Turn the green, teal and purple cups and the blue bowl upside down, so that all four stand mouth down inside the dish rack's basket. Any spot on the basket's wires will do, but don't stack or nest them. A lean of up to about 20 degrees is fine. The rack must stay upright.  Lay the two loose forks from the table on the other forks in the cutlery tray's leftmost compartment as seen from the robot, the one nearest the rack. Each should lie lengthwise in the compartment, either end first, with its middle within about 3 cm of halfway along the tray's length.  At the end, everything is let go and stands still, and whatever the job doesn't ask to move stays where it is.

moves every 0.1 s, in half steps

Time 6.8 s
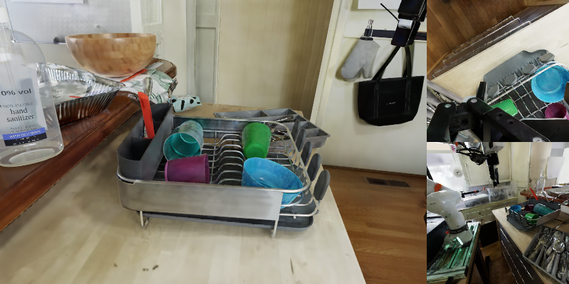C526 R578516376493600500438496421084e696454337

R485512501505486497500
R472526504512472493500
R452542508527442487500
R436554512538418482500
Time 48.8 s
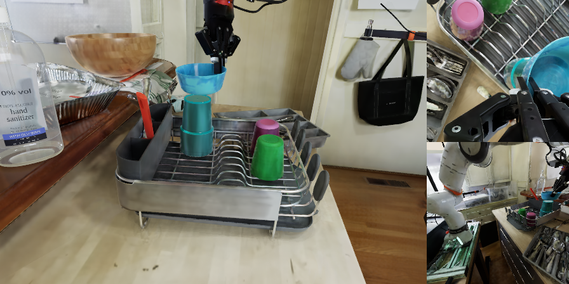C526 R504539428507594467425483436003e603474390

hold
hold
hold
hold
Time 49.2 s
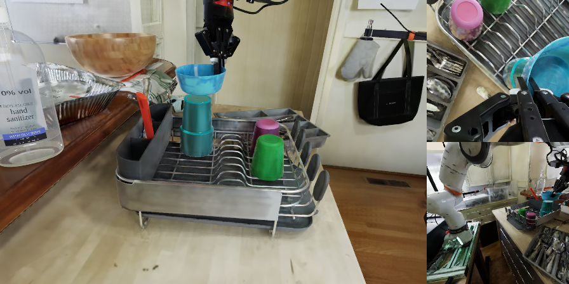C526 R504539428506594466425482437003e603474390

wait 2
R500510500501504502496
R501520502502508504496
R501530502502508504496
R503536501502506504496
R505528497
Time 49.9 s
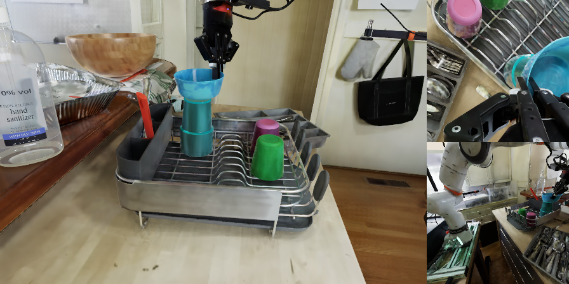C526 R503542428505594466424481438003e603474390

R505518497
R508508498
R508506498
R508504498503502501524
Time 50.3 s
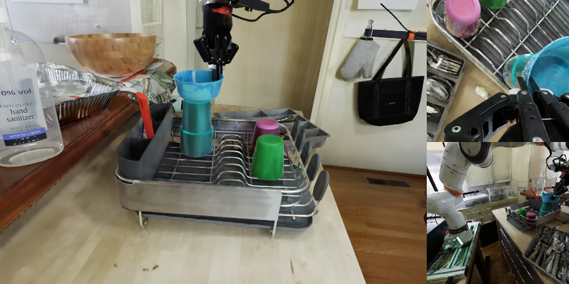C526 R503543428504594465423481439004e603474390

R508502498503502501524
R508502498503502501522
R508500498503502501513
R507476505503506501505
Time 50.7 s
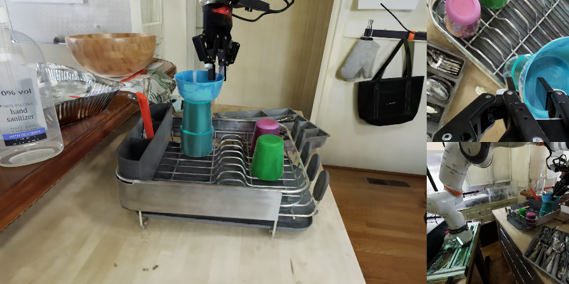C526 R503543428504594465423481439028e603474390

R507452512501508502500
R514426508489538497500
R523410501478566494500
R529426498466588487500
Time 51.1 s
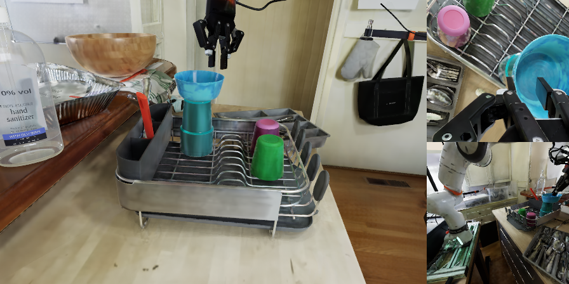C526 R503534429497591459413478457028e605473392

R534450500458596482500
R539476497453600476500
R539492492448600471500
R540498490443598467513
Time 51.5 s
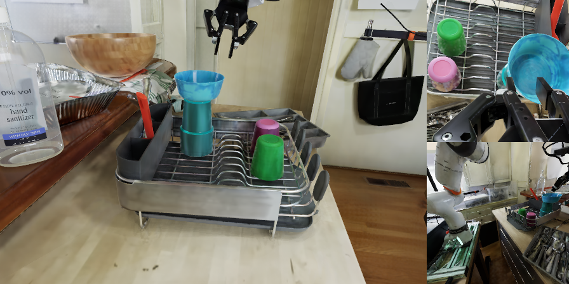C526 R506528430484581444402482502028e610470394

R537496489442596463513
R535500493437592459521
R532506496432588455513
R526520502427578449522
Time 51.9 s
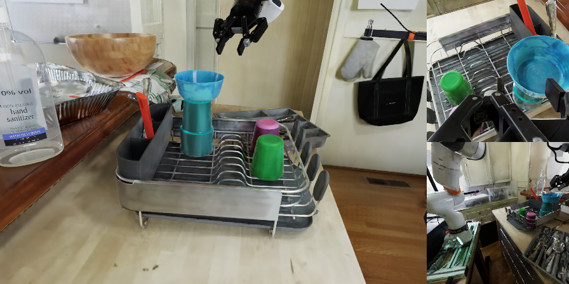C526 R509527430467562429415513551052e616467397

R522534506422570444514
R515544510417560443516
R508554514413552440508
R502560520411548441510
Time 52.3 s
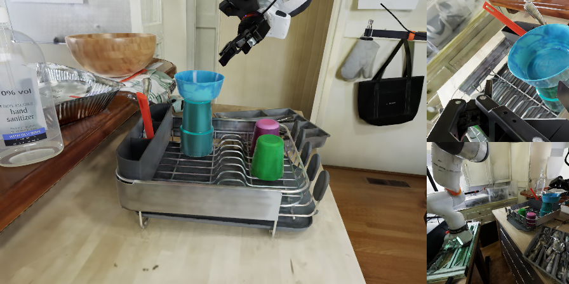C526 R511532432457539419442557558072e617471403

R499562523409546440500
R495558525409544440500
R495556525409544440500
R496552522413540445500
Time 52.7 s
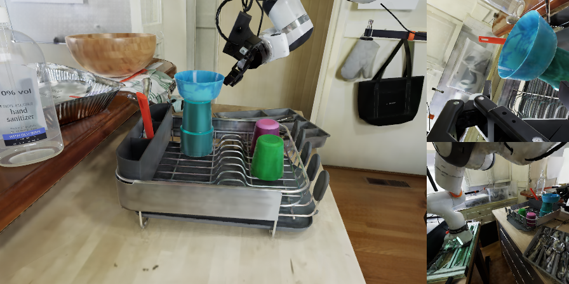C526 R510539436447517417470588537074e615480410

R496548518418538449500
R490536499438528461500
R483526482456520469500
R483516477475512479500
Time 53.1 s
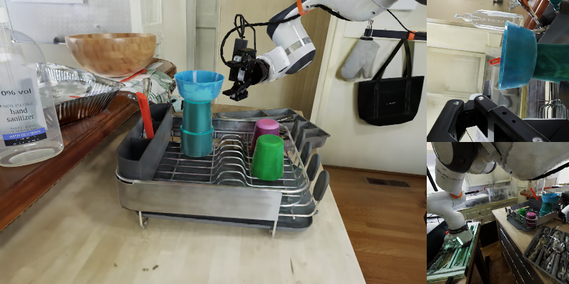C526 R508545438437499422492600505074e616484413

R488510482487508484500
R494510489496508488500
R499510494499508489500
R502512495500506491500
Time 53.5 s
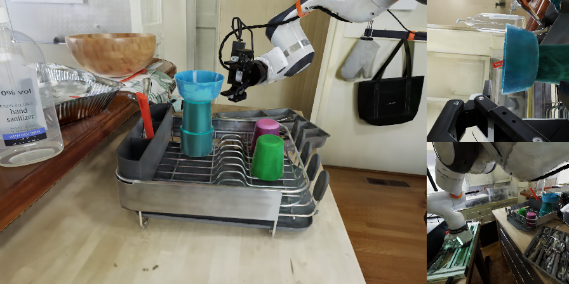C526 R506545437436497423494600501074e616484413

R501512493500506491500
R502508492500504491500
R502506492499504494500
R502502492
